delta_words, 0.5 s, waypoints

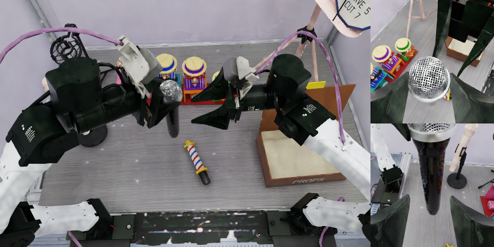R 5 564 352, -100 1 -5, -5 -7 100, 52. L -53 492 347, 81 23 54, 53 8 -84, 49. Camera 957, -3 87 49, 100 4 0

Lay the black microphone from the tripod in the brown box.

R left 23 up 10 away 6 tipaway 2 cw 2 tipleft 2 open 20 L right 0 close 42
